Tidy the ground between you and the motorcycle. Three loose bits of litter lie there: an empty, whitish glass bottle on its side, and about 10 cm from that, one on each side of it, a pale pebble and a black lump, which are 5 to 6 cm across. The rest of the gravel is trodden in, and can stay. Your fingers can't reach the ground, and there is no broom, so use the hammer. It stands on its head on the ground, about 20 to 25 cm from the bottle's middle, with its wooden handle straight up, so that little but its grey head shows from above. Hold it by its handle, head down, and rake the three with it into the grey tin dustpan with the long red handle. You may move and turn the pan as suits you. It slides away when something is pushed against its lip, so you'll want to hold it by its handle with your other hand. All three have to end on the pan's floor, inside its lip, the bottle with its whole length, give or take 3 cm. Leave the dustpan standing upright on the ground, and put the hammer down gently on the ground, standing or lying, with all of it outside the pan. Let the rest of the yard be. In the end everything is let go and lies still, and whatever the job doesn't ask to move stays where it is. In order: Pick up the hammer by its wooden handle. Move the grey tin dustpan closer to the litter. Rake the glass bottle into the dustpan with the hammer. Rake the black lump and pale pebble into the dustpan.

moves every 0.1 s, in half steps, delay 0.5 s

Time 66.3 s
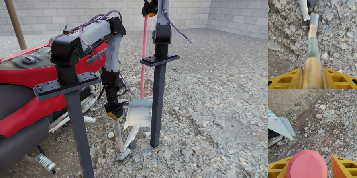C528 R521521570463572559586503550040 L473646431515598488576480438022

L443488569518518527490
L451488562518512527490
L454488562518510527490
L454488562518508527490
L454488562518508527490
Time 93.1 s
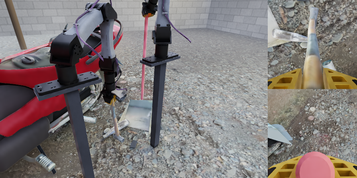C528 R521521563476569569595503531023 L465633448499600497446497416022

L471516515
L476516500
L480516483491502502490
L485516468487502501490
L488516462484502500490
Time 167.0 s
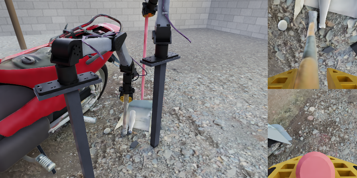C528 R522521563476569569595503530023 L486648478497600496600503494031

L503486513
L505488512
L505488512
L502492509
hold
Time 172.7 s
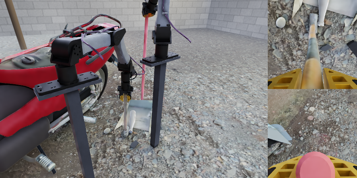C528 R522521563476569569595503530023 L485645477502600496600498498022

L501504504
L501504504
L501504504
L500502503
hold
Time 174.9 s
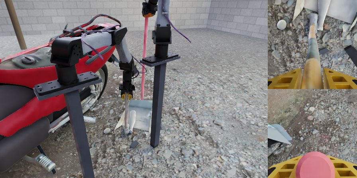C528 R522521563476569569595503530023 L488643479499600500600501504022

L588502515509474476490
L592504520510474475490
L592508523512474474490
L589514525512474474490
L586520525512474474490
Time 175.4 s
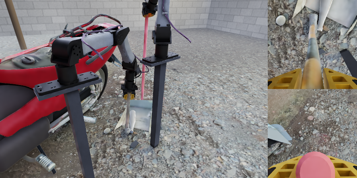C528 R522521563476569569595503530023 L492642478497600501599502517022

L584526522512474474490
L584532519512476474490
L588534521513478472490
L582534521513484472490
L574536517513490472490
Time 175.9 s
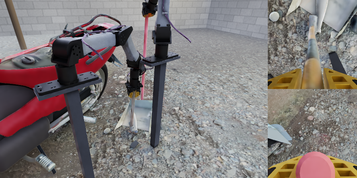C528 R522521563476569569595503530023 L500639480499600504595500530022

L569538514513494472490
L566538514513496472490
L564538515513496472490
L564538515513498472490
L561538515512498474490
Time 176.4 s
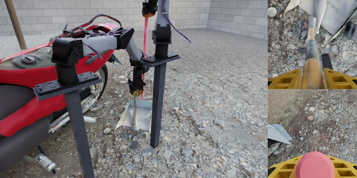C528 R522521563476569569595503530023 L503638481498600505592500540022

L555536510512500474490
L546536510510502475490
L545534511509502474490
L546532513509504474490
L546524516510504472490
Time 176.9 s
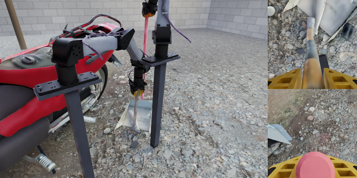C528 R522521563476569569595503530023 L506638482498600507591499542023

L548502521510504475490
L545474532511504479490
L543474531510502481490
L543474531510502481490
L543474531510502481490
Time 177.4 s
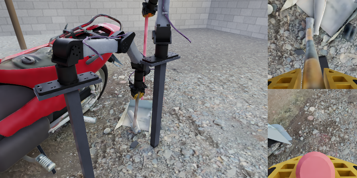C528 R522521563476569569595503530023 L506646479500600506590497543023

L543474531510502481490
L500500500500500500490
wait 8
L498494494501498499490
L495488488504498499490
L491484484506496498490
L491478484506494498490
L495478488504494499490
L498478494
L500480497
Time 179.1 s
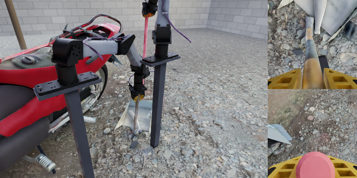C528 R522521563476569569595503530023 L505646479500600507590497543023

L500480497
L501480499
L500480500
L500480503
L497480503
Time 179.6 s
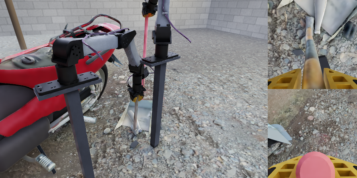C528 R522521563476569569595503530023 L504646477502599510590494543023

L496480504
L496482504
L494482505
L495482507
L494482508
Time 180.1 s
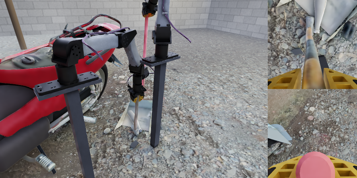C528 R522521563476569569595503530023 L505646476503599511589493545023

L492482509500502506490
L491482511501502507490
L488482516505502509490
L483484520506502510490
L480486523508500512490
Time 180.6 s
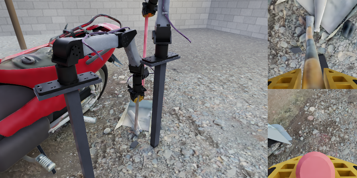C528 R522521563476569569595503530023 L506646475505600509588492546023

L480488523509500510490
L480492523508498509490
L480496520508498509490
L482500516507496507490
L487502512505498506490
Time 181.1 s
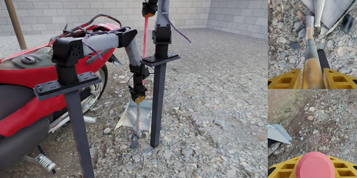C528 R522521563476569569595503530023 L507644473506600506589492544023

L488504508504498504490
L491506505
L493506504
L494506502
L496506501
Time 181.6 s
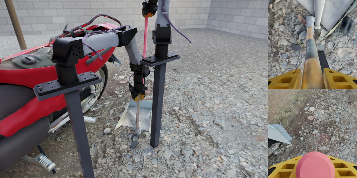C528 R522521563476569569595503530023 L507643475504600508590493544023

L497506500
L499504499
L499506499
L499506499
L499504499
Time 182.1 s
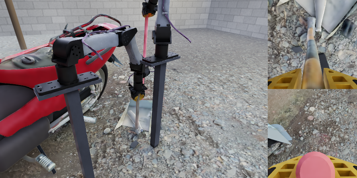C528 R522521563476569569595503530023 L506643476503600509590494544023

L500504497
L499506496
L500506497
L507502502499498499490
L512500505500496497490
L519500510502496496490
L525504510502494493490
L529504512503494492490
L535508512504494489490
L536514514505492488490
L537518515507492486490
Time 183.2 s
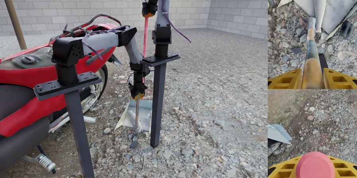C528 R522521563476569569595503530023 L506641477502600510589494544023

L539524514507492483490
L542530511507492483490
L541536507507492483490
L537540499505492485490
L522546480499494490490
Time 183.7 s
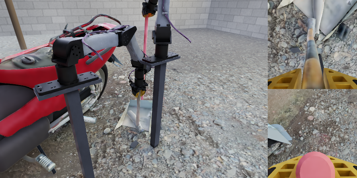C528 R522521563476569569595503530023 L508637481502599510588493548023

L511554464492498494490
L501558453487500498490
L497560449486500499490
L499560450486500499490
L499558453487500501490
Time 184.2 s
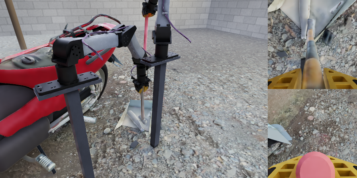C528 R522521563476569569595503530023 L515634489509597521584481550023

L503552458489500499490
L503536468492500499490
L505516485
L499512490
L495508494
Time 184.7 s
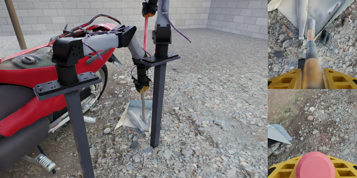C528 R522521563476569569595503530023 L514636488509598519584482551023

L495502497
L494496502
L494494505
L494494505
L494494505
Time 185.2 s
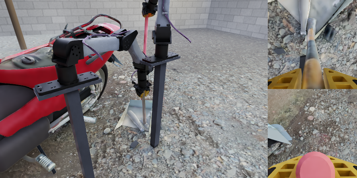C528 R522521563476569569595503530023 L516641483511598515584483551022

L494494505
L494494505
L496494504
L494496502
L494496502
L496496501
L490482501498504504490
L482466500497508505490
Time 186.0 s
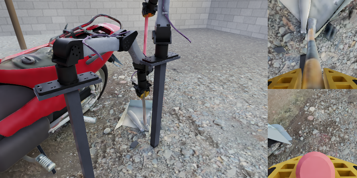C528 R522521563476569569595503530023 L516641483511598515584483552022

L470452497495524510490
L458438495494538511490
L452434494494566511490
L444436494492590512490
L444448488492610512490
L445460480493622514490
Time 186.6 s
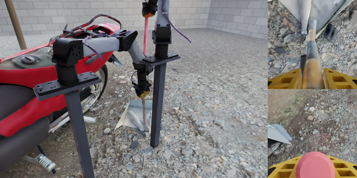C528 R522521563476569569595503530023 L514642482509598515586484549022

L458462468494630511490
L473464463494636508490
L487468464494638505490
L496468469494638502490
L500470473494638500490
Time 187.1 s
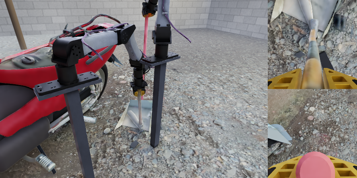C528 R522521563476569569595503530023 L505637481508599508600492503022

L507466481496640496490
L511462488496640493490
L514460495496640490490
L514462498496640490490
L513464497496638490490
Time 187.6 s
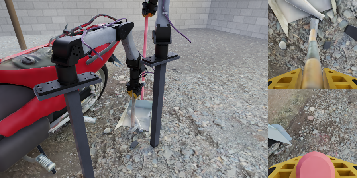C528 R522521563476569569595503530023 L498638474502600500573499432022

L510468496496626490490
L505472493493612493490
L501476492493592493490
L501480492491576492490
L502494493491562492490
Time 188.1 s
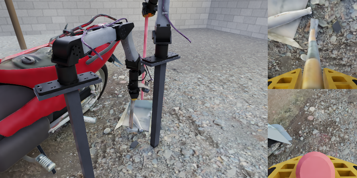C528 R522521563476569569595503530023 L498639474501600498500498400022

L505506493491554492490
L505522490491542492490
L501544483491534492490
L493550468486524493490
L486548454482516497490
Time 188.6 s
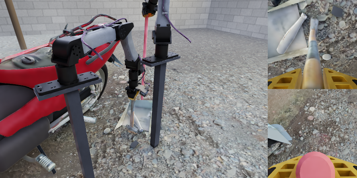C528 R522521563476569569595503530023 L498639476500600498449498414022

L482546444479510497490
L485544444479508497490
L488540447480506496490
L489534451482506497490
L494524460485504495490
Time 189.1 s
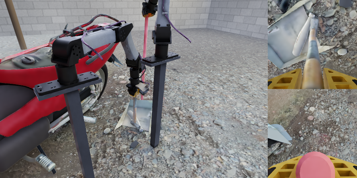C528 R522521563476569569595503530023 L501638482502600503435504424022

L496512471489502496490
L498502483492502497490
L498498489
L496498493
L493498493
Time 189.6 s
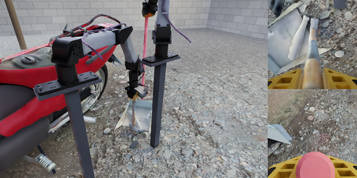C528 R522521563476569569595503530023 L499643478502600498433500426022

L493498493
L496498493
L499496496
L503494500
L504492502
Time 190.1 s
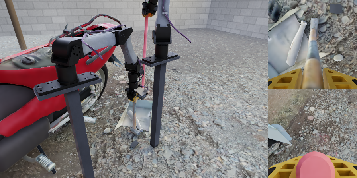C528 R522521563476569569595503530023 L500644476504600496432499427022

L503492503
L504494502
L503494503
L509492508503498497490
L515492514504494496490
L522492518506492495490
L528490523509492492490
L534490526510490491490
L538490531512490489490
L545488532513492488490
L550488536516492485490
